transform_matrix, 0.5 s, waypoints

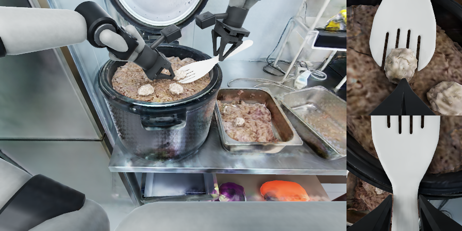R 582 -86 318, -6 21 -98, 95 32 1, 32. L 523 65 279, 29 -64 -71, -91 -41 0, 0. Base. Camera 65 61 571, 70 0 -71, 0 -100 0
right matrix: -0.312 0.948 -0.060 0.582 0.924 0.318 0.213 -0.086 0.221 0.011 -0.975 0.318; gripper: 0.032
left matrix: 0.294 -0.912 0.285 0.523 -0.651 -0.410 -0.640 0.065 0.700 0.003 -0.714 0.279; gripper: 0.000
base: 0.000 0.000 0.000

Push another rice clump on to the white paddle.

right matrix: -0.316 0.947 -0.059 0.581 0.922 0.321 0.217 -0.085 0.225 0.015 -0.974 0.318; gripper: 0.021
left matrix: 0.287 -0.911 0.297 0.532 -0.645 -0.413 -0.643 0.045 0.709 -0.007 -0.706 0.284
